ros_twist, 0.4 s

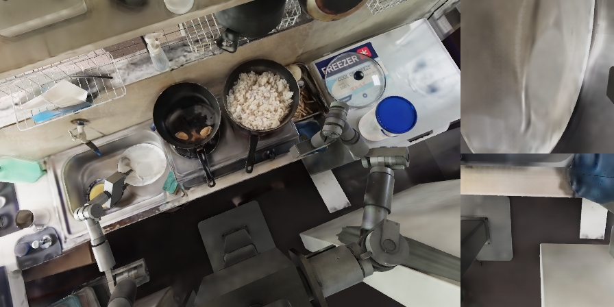R 372 -412 324, 1 0 -100, 2 -100 0, 80. L 589 388 104, 44 -47 -77, 52 -56 64, 71. Camera 276 -40 1353, 19 -7 -98, -36 -93 0

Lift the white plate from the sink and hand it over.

right_twist: {linear: {x: 0.000, y: 0.000, z: 0.000}, angular: {x: 0.00, y: 0.00, z: 0.00}}
right_gripper: {position: 0.080}
left_twist: {linear: {x: 0.002, y: -0.005, z: 0.023}, angular: {x: -0.10, y: -0.09, z: 0.01}}
left_gripper: {position: 0.070}
